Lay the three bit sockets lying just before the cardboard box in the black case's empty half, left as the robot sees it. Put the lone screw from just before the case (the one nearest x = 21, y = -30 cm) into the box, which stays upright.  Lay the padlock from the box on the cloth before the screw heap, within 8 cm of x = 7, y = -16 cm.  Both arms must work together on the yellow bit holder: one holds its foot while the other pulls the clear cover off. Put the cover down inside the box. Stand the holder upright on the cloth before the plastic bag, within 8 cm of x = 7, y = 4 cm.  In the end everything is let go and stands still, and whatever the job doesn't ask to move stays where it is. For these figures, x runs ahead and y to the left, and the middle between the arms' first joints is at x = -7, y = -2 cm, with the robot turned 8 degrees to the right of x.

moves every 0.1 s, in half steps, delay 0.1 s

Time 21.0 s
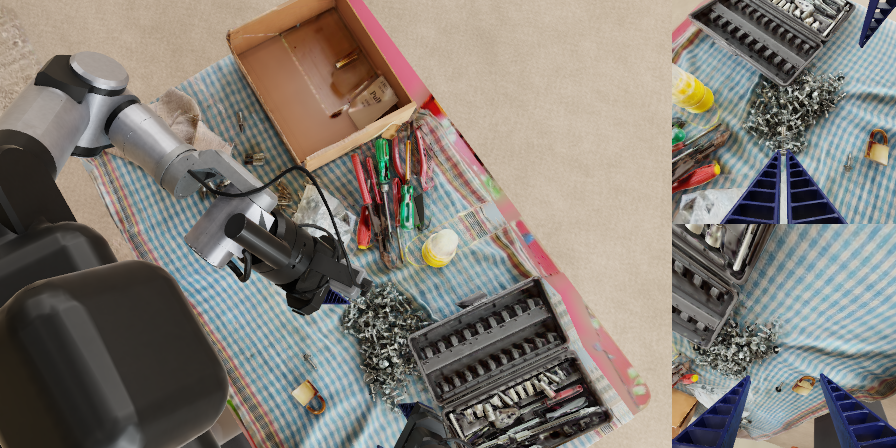C578 R518798231487594530456522413071e495728155 L502792281557576469457496410007e411736341

R495498509506478475500 L491494569502488508493
R495498509506478475500 L494492571503488507493
R495500509507478476500 L493494570503488507493
R495500509507480476500 L494494571503488507493
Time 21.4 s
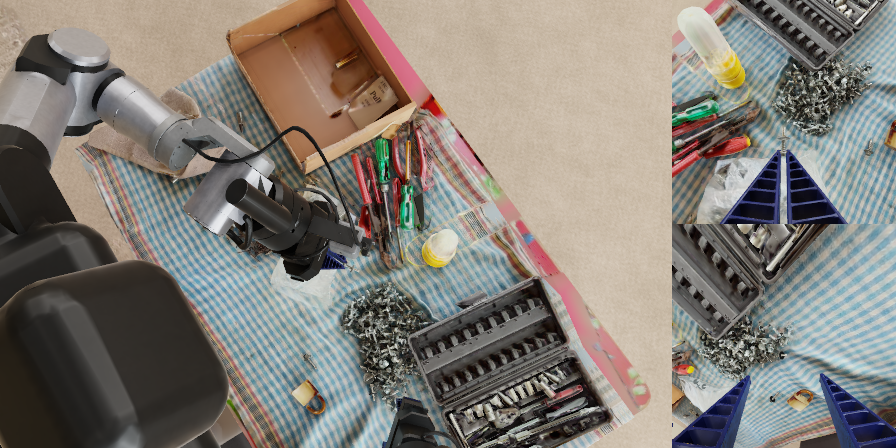C578 R519798233500594533475532409071e492727152 L500791295555579475466494406007e408730347

R495500509506480475500 L492496572503488507493
R492500509506478475500 L493498573503488507493
R492500509507478476500 L492500572503488507493e484484511
R490500508506480478500e469500486 L492500572503488507493e485486510
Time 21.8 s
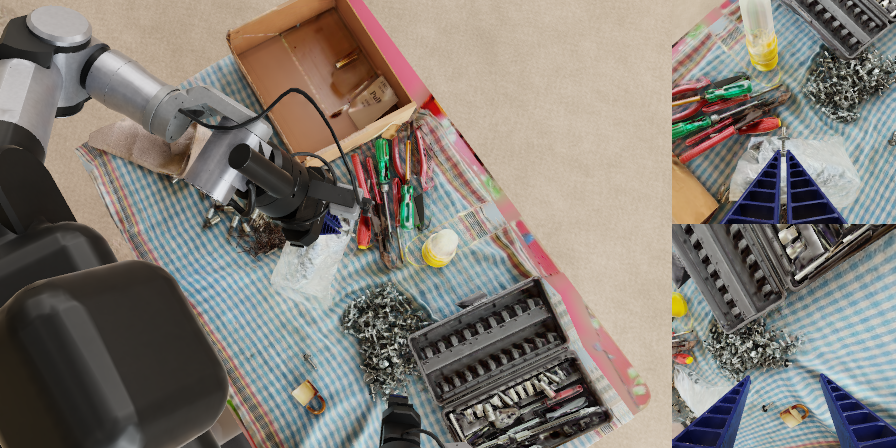C578 R520797235514592538495539408071e487726149 L498790309553582481474495404007e405725351

R490502508504480477500e468500488 L489502573502488508493
R490500513507480476500 L490502575504488509493
R488500512507478476500 L492502575505486508493
R488502512506478478500 L492500575503486507493
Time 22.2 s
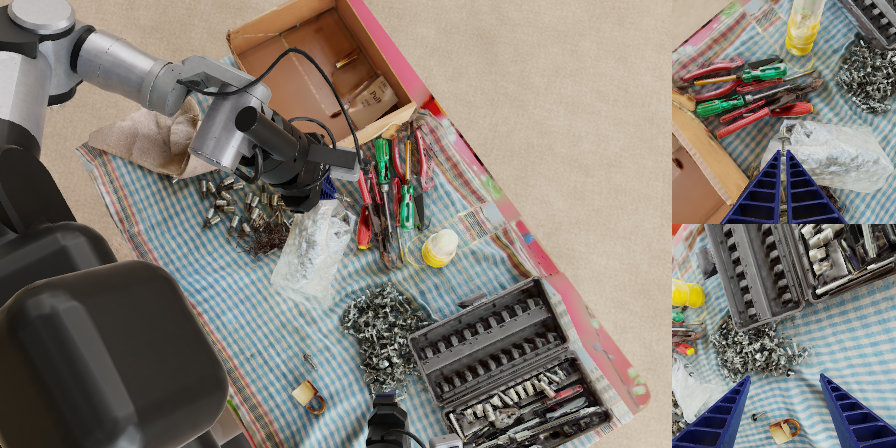C578 R520797236525586544515541410071e481726146 L496790324550586487482495402007e402720354

R489502510506478478500 L489500573503488507493
R489502510506478478500 L492500575503488507493
R489502510506480478500 L492500572503488507493
R489502510506480478500 L492500575503488507493
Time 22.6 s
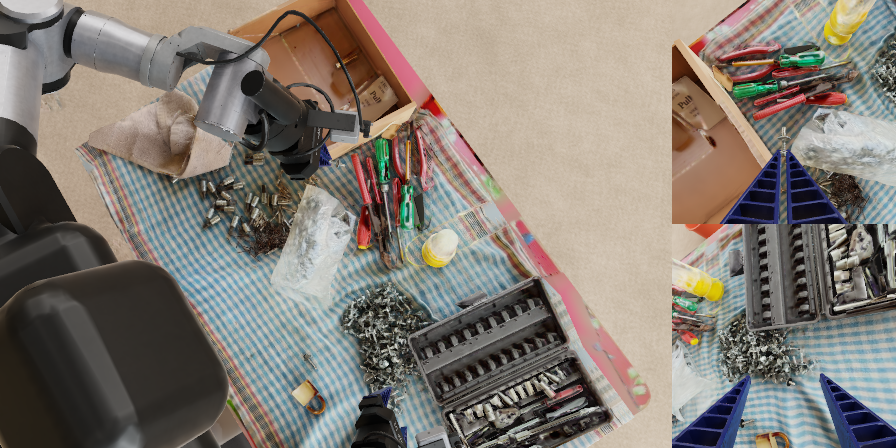C578 R521796238534579552536540416071e476725143 L494790338546588492491496401007e401716356

R488502512506478478500 L491500574502488508493
R489504510506478478500 L490500575504486509493
R489504510506480478500 L490500575505486508493e503498502
R489504507506480478500 L491500574503488507493e504502500
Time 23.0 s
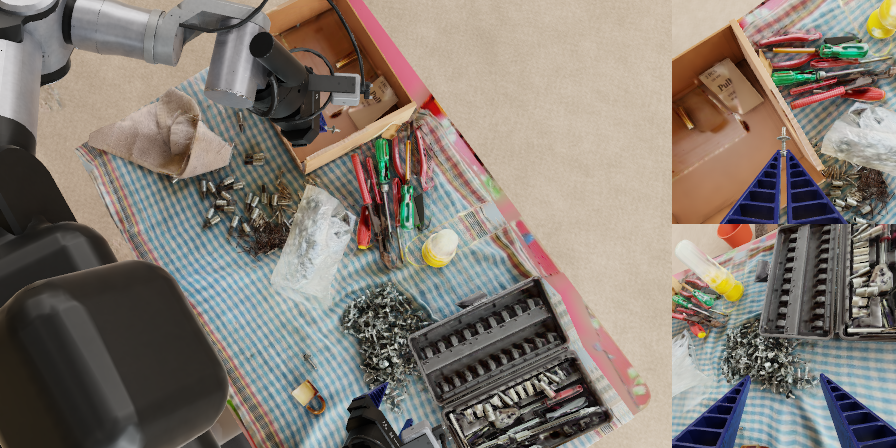C578 R521796241540569560555534424071e471723141 L492790352542591498499498400007e401713357

R488504509506478478500 L493516566500488507493
R489506507504478477500 L495528562502486508493
R490504508504480477500e483498497 L500550539502492504493
R489504510506480478500 L503566523
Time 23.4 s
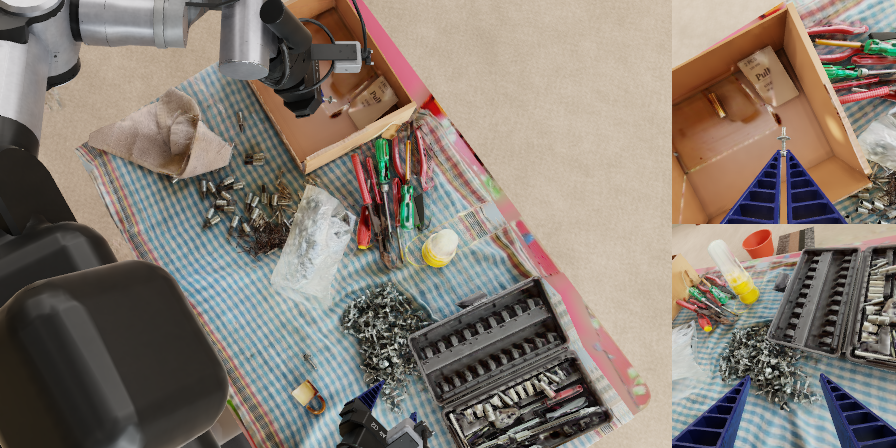C578 R521795243543559568571525434071e467722141 L491793365538593503507500400007e404715356

R489504510508480479500 L501572505
R489506507506482483500 L501562503
R489504503503486488500 L500548500
R491502504504488489500 L499540502
